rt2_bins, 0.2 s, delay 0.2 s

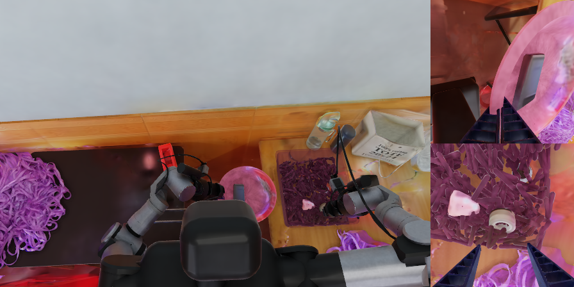R 235 -479 110, 17 4 -98, 17 -99 -1, 65. L 313 -56 81, 5 -56 -83, 7 -82 56, 4. Camera -15 -10 1331, 42 -2 -91, -5 -100 0

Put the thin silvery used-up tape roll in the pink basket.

0 131 128 122 128 130 128 93 128 128 128 128 128 128 255
